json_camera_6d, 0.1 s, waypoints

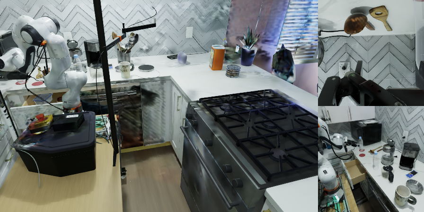R -1050 -307 1659, -14 -12 98, -99 4 -13, 88. Camera 727, 0 -86 -50
{"arm": {"position": [-1.050, -0.307, 1.659], "rotation": [0.026, 0.992, 0.123, -0.990, 0.042, -0.131], "gripper": 0.088}}

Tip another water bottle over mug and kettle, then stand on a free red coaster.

{"arm": {"position": [-0.966, -0.309, 1.680], "rotation": [-0.125, 0.984, 0.124, -0.953, -0.154, 0.260], "gripper": 0.088}}
